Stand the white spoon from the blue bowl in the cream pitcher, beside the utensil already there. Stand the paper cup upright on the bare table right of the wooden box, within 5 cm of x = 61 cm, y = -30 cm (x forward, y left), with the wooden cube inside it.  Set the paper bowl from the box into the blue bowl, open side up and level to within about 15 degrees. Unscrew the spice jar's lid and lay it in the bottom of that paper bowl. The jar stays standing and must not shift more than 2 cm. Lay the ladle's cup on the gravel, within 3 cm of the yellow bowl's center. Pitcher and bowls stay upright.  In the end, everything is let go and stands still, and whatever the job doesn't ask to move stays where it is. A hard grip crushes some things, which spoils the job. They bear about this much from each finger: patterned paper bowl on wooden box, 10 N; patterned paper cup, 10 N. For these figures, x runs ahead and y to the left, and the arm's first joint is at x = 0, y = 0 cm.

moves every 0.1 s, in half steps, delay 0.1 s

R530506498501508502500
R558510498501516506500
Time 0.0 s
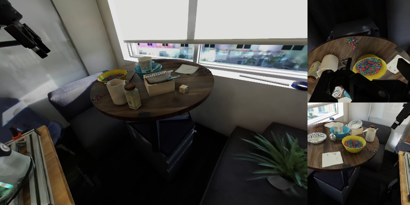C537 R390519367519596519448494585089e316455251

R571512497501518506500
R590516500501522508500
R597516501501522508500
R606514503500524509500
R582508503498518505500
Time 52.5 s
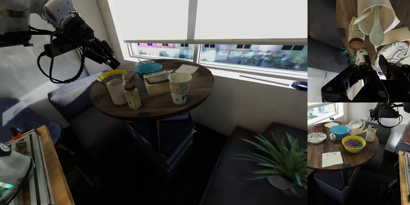C537 R461532355557582497509497600025e346434283

R593526518507488536505
R589528518517486534505
R582528516527482532500
R579526515534482528500
R575524515537480525500
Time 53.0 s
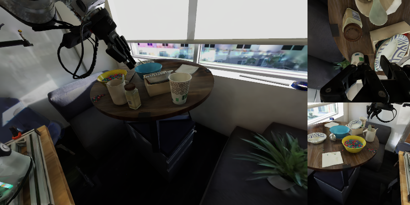C537 R477533355540591510506487599030e359433287

R571524517539480524500
R568524520538478522500
R564524522540478522500
R559530529535478520500
R554530533529480516500
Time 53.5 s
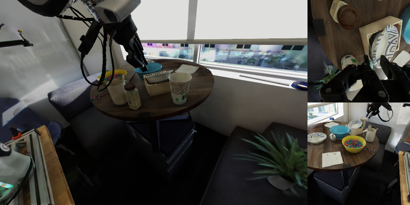C537 R488536353525589538502460592030e369434291

R543528538518484512500
R532530543510486507500
R521530543503488503500
R514530542503490501500
R511528539503490501500
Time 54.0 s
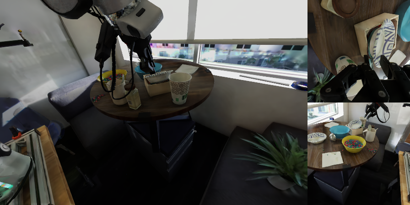C537 R494539355519586547501452588030e376436298

R509524535503490501500
R508524534501492502500
R507524536501492502500
R506522534503492501500
R506518532503492501500
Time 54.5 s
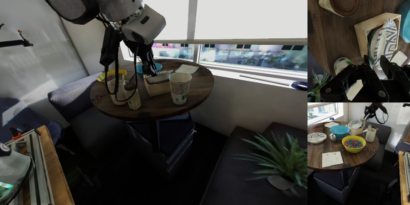C537 R495542356518586547500452588030e378436301

R505514531503492501500
R504510529503492501500
R504508529503492501500
R501508528503492501500
R502510523500492500500
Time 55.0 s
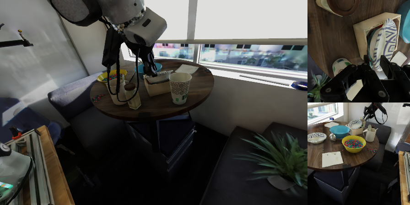C537 R495543358518586548500451587030e379437302

R502508514
R502506505
hold
R500498496
R498496496
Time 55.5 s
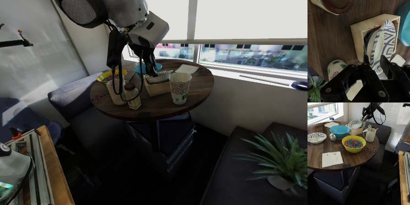C537 R495545361516586548497451587030e381438305

R497496499
R496496500
R496496500
R496496500
R496496500
R496496500
R496496500
R496498500
R495500498
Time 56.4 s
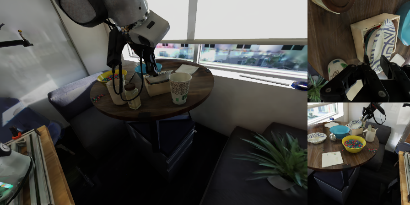C537 R496544360517586549497451587030e381438305

R495502498
R495502498
R495502498
hold
hold
hold
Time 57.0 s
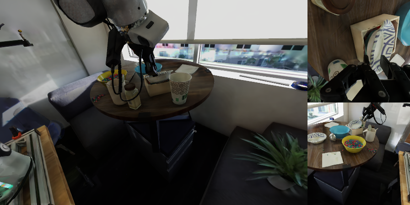C537 R495544360516586549497451587030e381438304

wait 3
R506516508
R507530516
R511542524
R516548526
R521548523
R526544519
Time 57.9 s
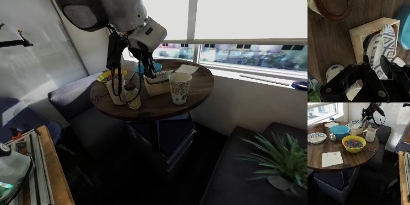C537 R493547362515586549498451587030e381438306

R530536517
R531528517
R532526514
R532524514
R532526514
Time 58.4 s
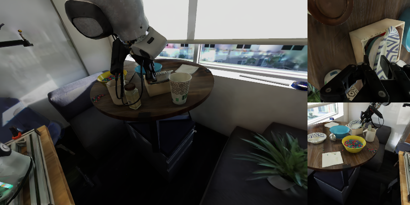C537 R493553365514586549498451587030e384440309

R529522511
R528518509
R528512505
R528510503
R528508503
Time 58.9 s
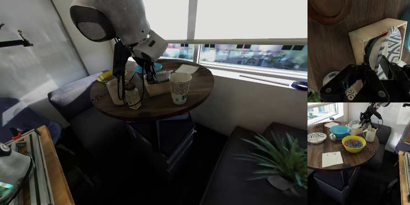C537 R494555366514586548498451587030e385441311

R526508504
R523510503
R516508502
R509506500
hold
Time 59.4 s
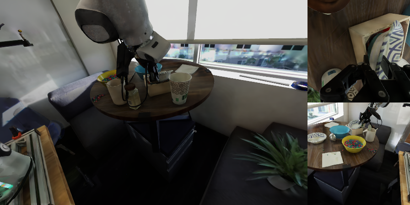C537 R497556367516586549497451587030e386442313

hold
R498496501
R496496500
R496496500
R496496500
R496496500
R496496500
R496496500
R496496500
R496496500501500502484
R496498500501500502484
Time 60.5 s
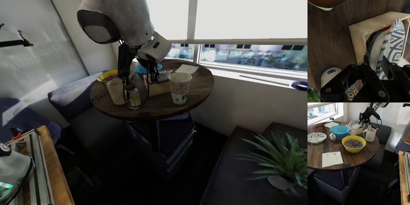C537 R498556367517586548497451587029e387442313

R495500498501500502487
R495500498
R495502498
R496502500
R496502500
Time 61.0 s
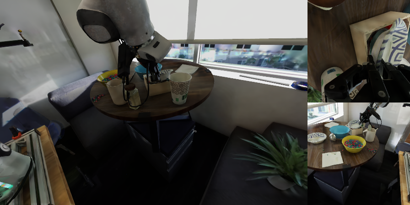C537 R498556367517586549497451587014e387442313

R496500500
hold
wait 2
R498500501511500500500
R501500502519498498500
R501494502519496498500
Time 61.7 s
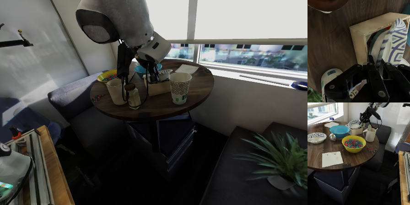C537 R497556367516585549498450587014e387442313

R502488499512496497500
R502468499505498498500
R502448504
R500422504
R500404500
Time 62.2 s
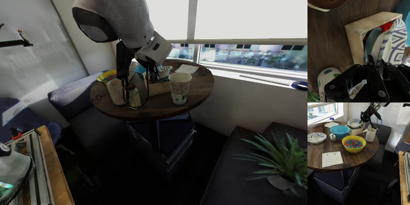C537 R497551367516581557496443582014e386441310

R498424496
R500452496
R501484493
R501506493495500502500
R501514493493500503500
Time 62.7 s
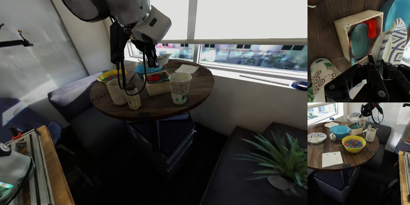C537 R497539368517579559495441581014e382438305

R503512492495502502500
R505510496
R505508498
R504506500
R503504503
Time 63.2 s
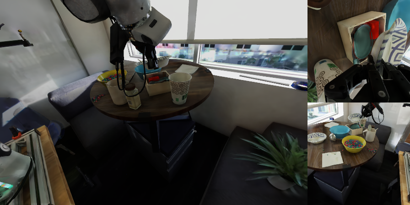C537 R497540366516581557496443582014e382438305

R504500505
R506498504
R507496501
R507496501
R506498499
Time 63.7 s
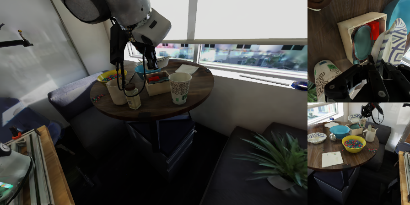C537 R497541367516581557496443582014e382438305

R504500500
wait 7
R490506526501500502500
R480512553501500506500
R471518578501500508500
R470520594501500508500
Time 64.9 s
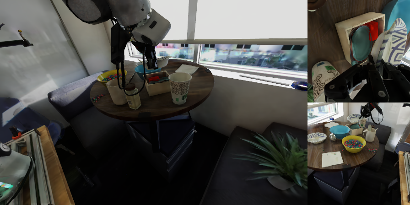C537 R496541369515581557497443582014e382439306

R475518581501500508500
R477516580503500507500
R477514582504502509500
R481510572505502507500
R480514579506502508500
